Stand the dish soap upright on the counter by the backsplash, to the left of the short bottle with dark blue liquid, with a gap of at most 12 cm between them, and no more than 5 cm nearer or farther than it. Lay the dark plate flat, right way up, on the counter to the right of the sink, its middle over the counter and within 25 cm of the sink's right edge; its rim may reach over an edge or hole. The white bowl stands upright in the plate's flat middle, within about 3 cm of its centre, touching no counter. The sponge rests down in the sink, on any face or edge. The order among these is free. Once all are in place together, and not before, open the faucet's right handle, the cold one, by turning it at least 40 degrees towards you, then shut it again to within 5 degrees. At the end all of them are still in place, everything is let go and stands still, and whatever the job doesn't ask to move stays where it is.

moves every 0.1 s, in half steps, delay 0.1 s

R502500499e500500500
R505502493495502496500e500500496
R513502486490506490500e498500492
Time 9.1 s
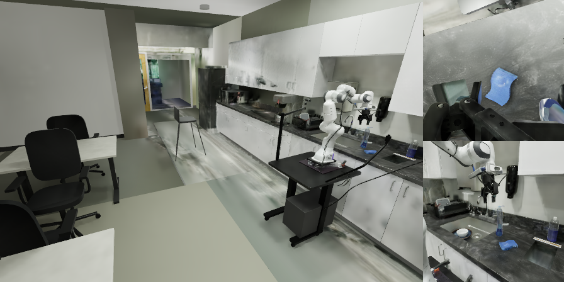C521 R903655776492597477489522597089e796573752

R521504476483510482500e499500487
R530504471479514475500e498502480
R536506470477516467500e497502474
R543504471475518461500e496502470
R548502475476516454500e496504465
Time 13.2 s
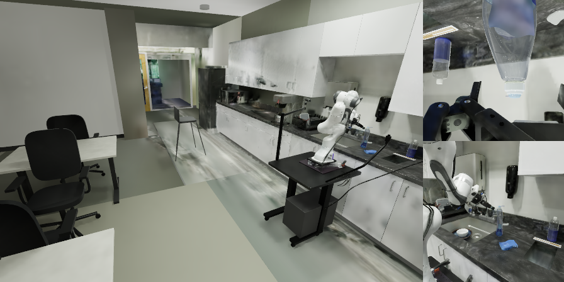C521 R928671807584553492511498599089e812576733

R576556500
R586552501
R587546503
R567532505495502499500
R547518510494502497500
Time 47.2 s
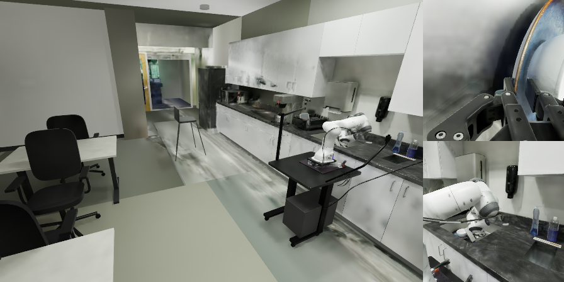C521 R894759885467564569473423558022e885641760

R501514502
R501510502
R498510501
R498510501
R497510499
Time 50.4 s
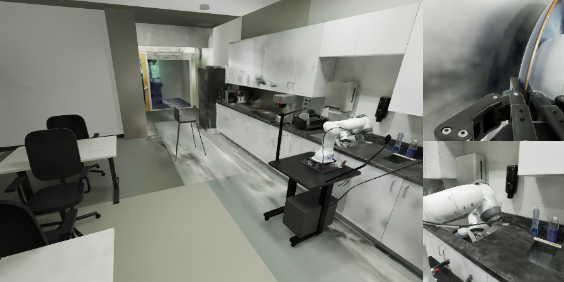C521 R897756882469560573476420555007e886644754

R486424496506492503493
R482432501505492504493
R483434503505492504493
R488436503505492504493
R491442501505494504493
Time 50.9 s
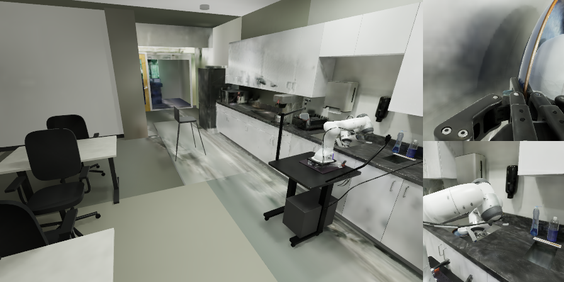C521 R896752882468559574476419554007e886641751

R497458495
R499480494
R500496496
R499504503
R501506506
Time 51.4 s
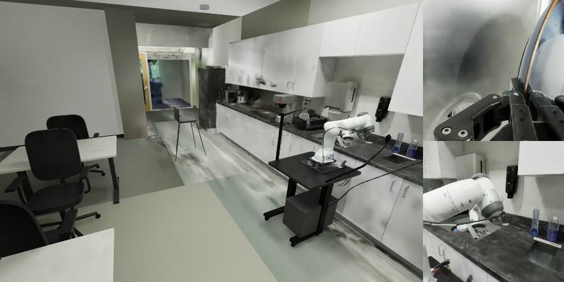C521 R896745881465558574475418552007e885637749

R502506508
R504506507
R504506507
R504506507
R504506507
R504506507
R506506506
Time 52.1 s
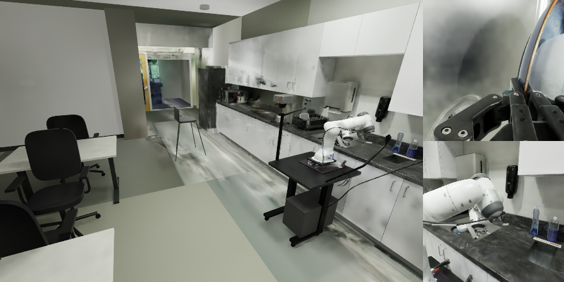C521 R895745881465558574476418553007e885637749

R506504506
R504504502
R503504501
hold
hold
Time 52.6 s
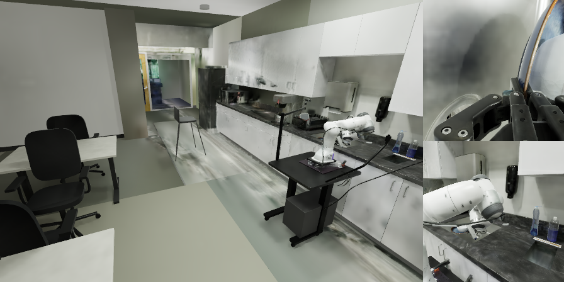C521 R896746882465557574476418552007e885638749

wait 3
R501478497
R501456497
R508414477
R516376456
R519350429
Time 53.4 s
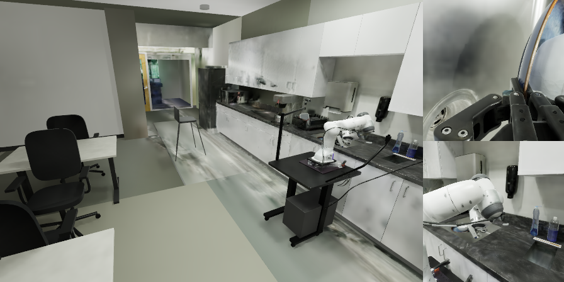C521 R897741883466556575475417550007e884636748

R515342410495500503493
R513358386491500505493
R510380372490502506493
R506422370490506506493
R506456374490508506493
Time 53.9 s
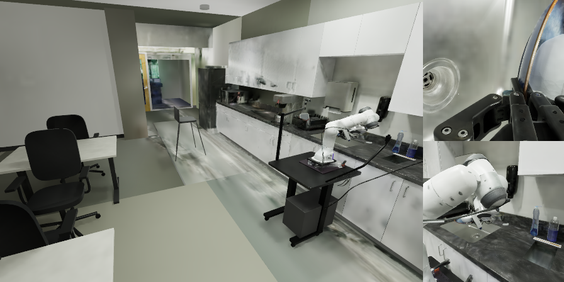C521 R905716870468555577474417549007e876621733

R505478384492510507493
R499486418495508507493
R502488423497508506493
R506486423498506504493
R511486411498506504493
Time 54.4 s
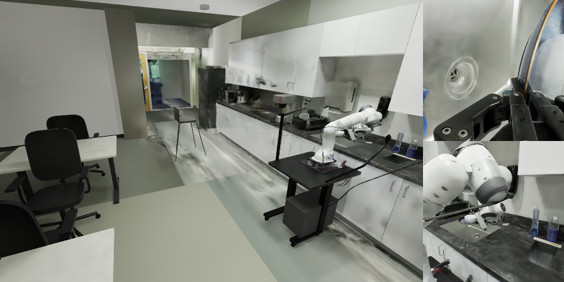C521 R909713852472556578479417552007e868614721

R508486426
R509488419497504502493
R509490416498504501493
R511490406497506499493
R506490423
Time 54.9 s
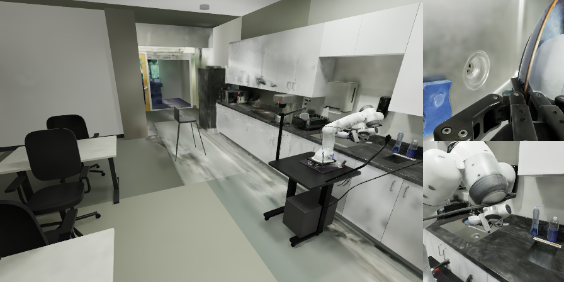C521 R914713838476556579483417554007e863613713

R507488420498504501493
R508488417498504501493
R513488410498504501493
R506488427
R506490423498504501493
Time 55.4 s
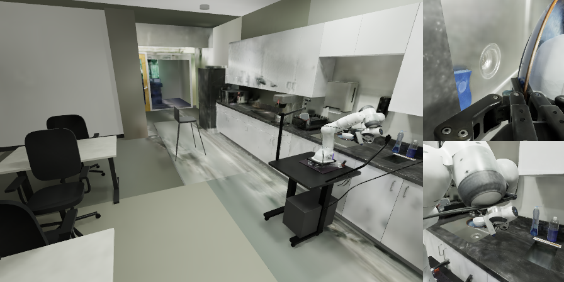C521 R918713824481556580486417554007e856612706

R509490419498504501493
R513490410498506501493
R505490425
R508490422499504503493
R510492418499504503493
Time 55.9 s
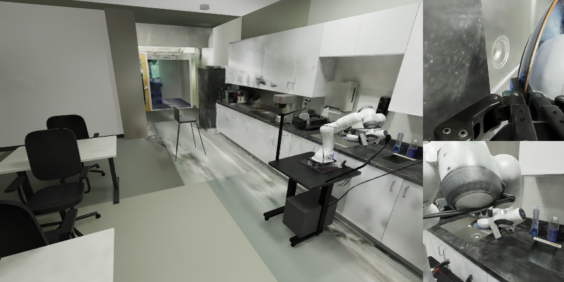C521 R922713810486556581489417555007e850612700

R514492409499504503493
R512492424
R513494419497504502493
R516498415497504502493
R518498407498506504493
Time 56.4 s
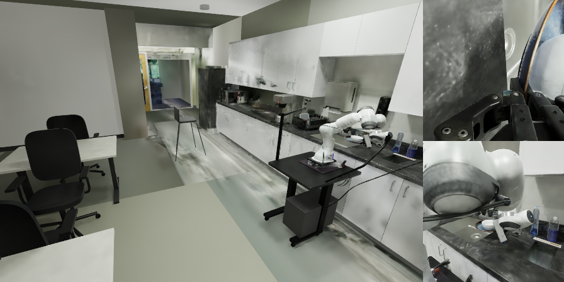C521 R926713797490556582491417556007e844612696

R513498423
R513498419499504503493
R513498414499504503493
R517498405499506503493
R511498422
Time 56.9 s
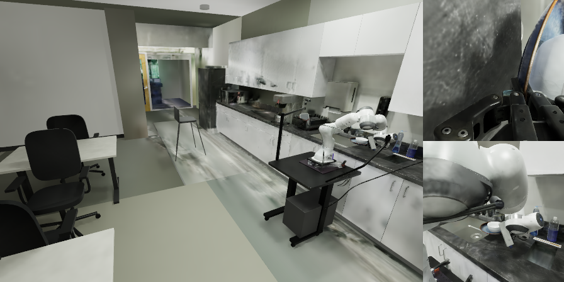C521 R931713783495557582495418557007e840612693

R513498419499504503493
R513500419499504503493
R515500418500504504493
R511500427
R507514443499502503493
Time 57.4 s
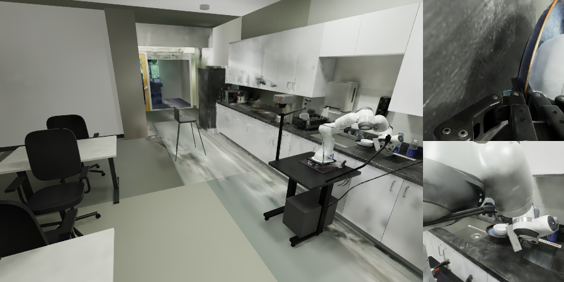C521 R935714769499558582498418558007e837613691

R501524462497500502493
R497530474
R498524485
R501524490499500503493
R504522495498500501493
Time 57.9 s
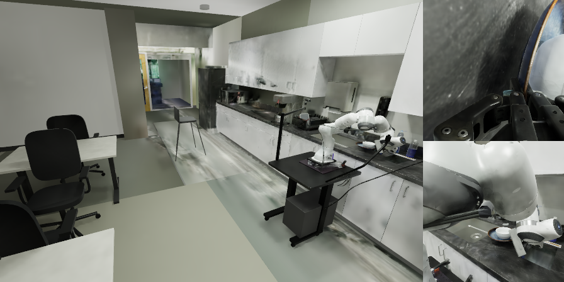C521 R935717762499560580498420560007e837613691

R504524495
R504524495497500502493
R504526495
R504526495497500502493
R506520494
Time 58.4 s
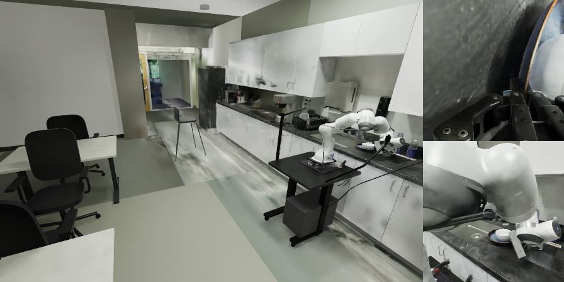C521 R935721762499561579498421561007e838614691

R506514494
R506508494
R505508493
R502508492
R502508492
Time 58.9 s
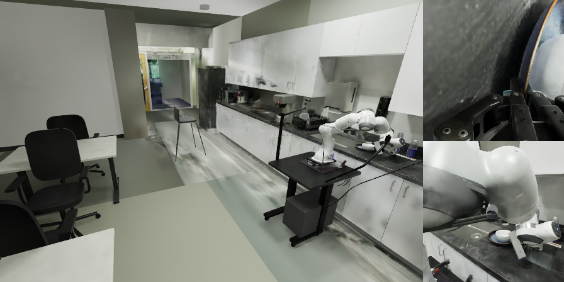C521 R936722762499562579498421562007e839615691

R501506495
R500506496498502501515
R498504497498502501515
R496502498497502502515
R496502498497500502507
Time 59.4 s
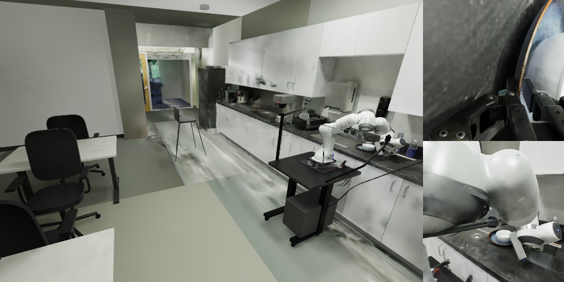C521 R936723762499561579498421561019e839616690

R495504499
R493504500
R494502501
R494502501
R494502501
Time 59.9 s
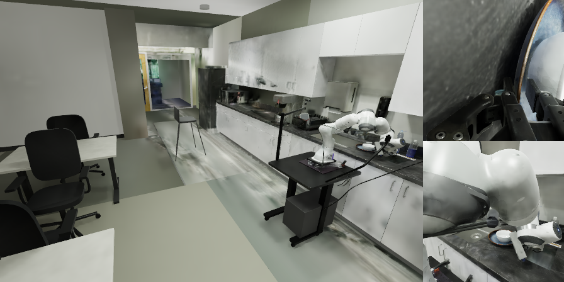C521 R936723762499562579499421562022e839616690

R494502501
R496500500
hold
hold
hold
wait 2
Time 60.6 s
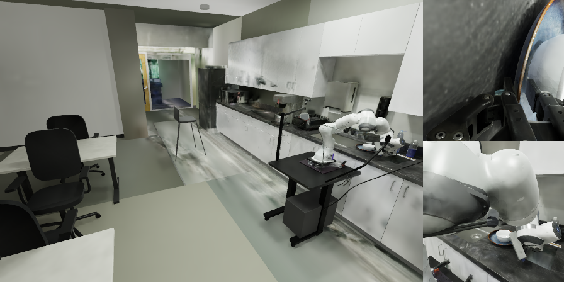C521 R936723762499562578499422562022e839616690

hold
hold
hold
hold
hold
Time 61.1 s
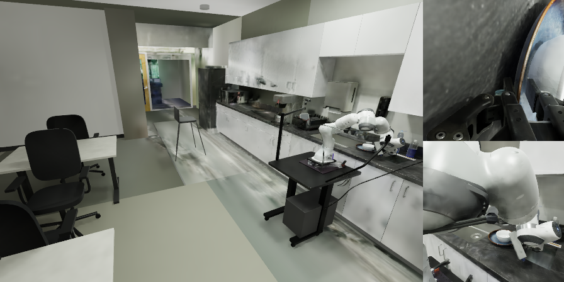C521 R936723762498563578499422563022e839615691

hold
R501488486
R501476469
R502460455
R500448444
R498412457
R497378471
R507372517501506502524
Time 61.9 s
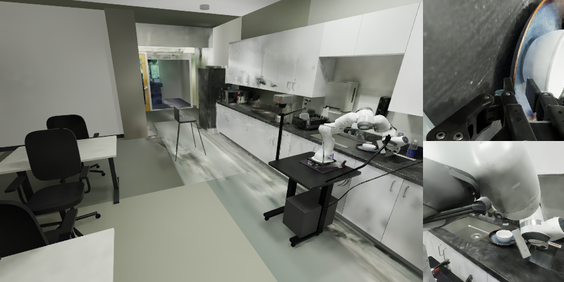C521 R936715755500563577498423563022e835612691

R515378554497514502524
R516422581493518504522
R518464591489520504513
R520494588489522504505
R518502559492516502500
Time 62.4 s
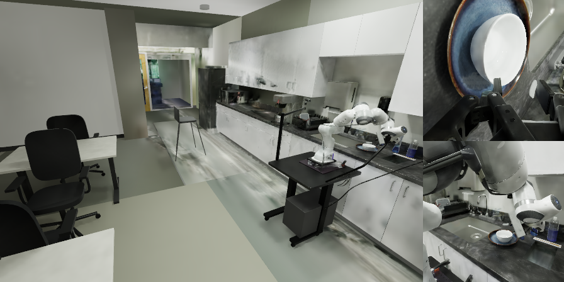C521 R940698767505566575505425565046e832602697

R521502557494518501500
R529498559493520500500
R535496572493522500500
R528494557494518501500
R529494562493518500500
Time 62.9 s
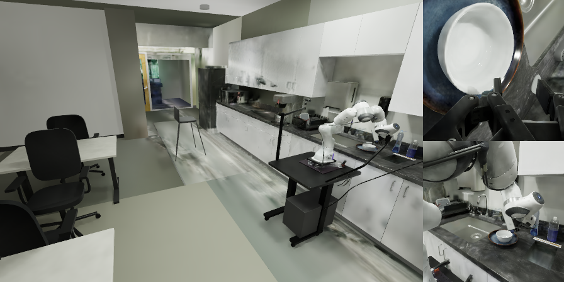C521 R943699781511570571513428569046e836598704

R531494563491520501500
R535496572491522501500
R527496556494518501500
R530498556491518501500
R533500557491520501500
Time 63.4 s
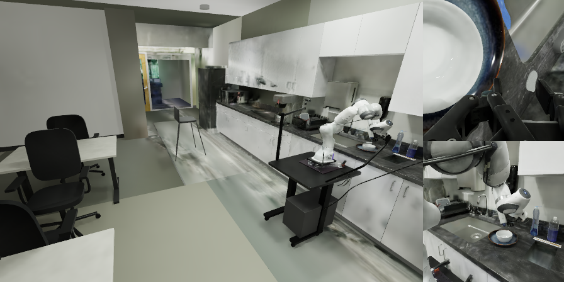C521 R947699795518573566520432570046e842595712

R539502568489524502500
R532502551492518502500
R535500556491518501500
R542496557491520501500
R546496568489524502500
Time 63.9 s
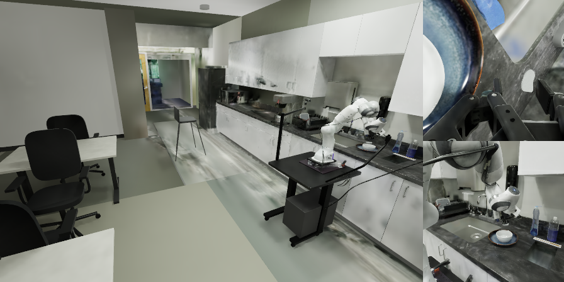C521 R951700808524577560527436572046e848592724

R539496551492520502500
R538494559492520502500
R541494559492522502500
R544496569492524502500
R536498555494518501500
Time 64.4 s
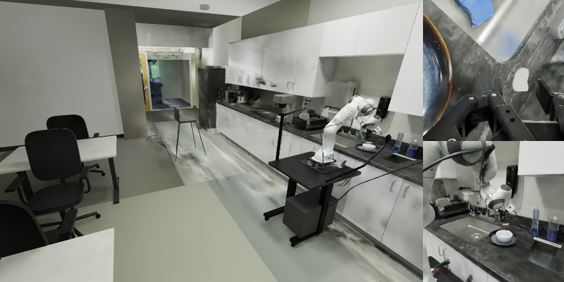C521 R956700821529580552537440571046e853590739

R535498561494516501500
R537502560492518502500
R542506568490522503500
R534508554492516502500
R531510563492516502500
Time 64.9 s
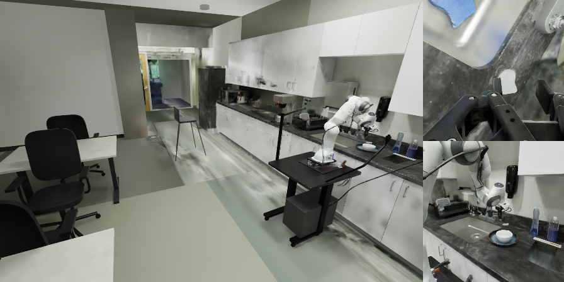C521 R960699835535582545544444569046e855590755

R533514562490518503500
R538520570489520504500
R529522555491516505500
R528528560491516508500
R531538563489516509500
